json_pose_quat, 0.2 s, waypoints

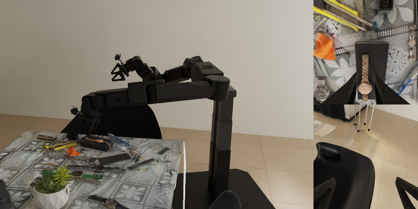R 612 -270 199, 86 -9 -51, -2 -99 14, 99. L 758 268 76, 8 -6 -99, -57 -82 1, 27. Base. Camera 706 1943 819, -15 -93 -34, -99 16 0
{"right": {"position": [0.612, -0.270, 0.199], "rotation": [0.067, 0.867, 0.029, 0.493], "gripper": 0.099}, "left": {"position": [0.758, 0.268, 0.076], "rotation": [0.019, 0.954, -0.295, 0.048], "gripper": 0.027}, "base": [0.000, 0.000, 0.000]}

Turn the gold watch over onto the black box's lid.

{"left": {"position": [0.757, 0.270, 0.076], "rotation": [0.017, 0.955, -0.293, 0.044], "gripper": 0.028}}
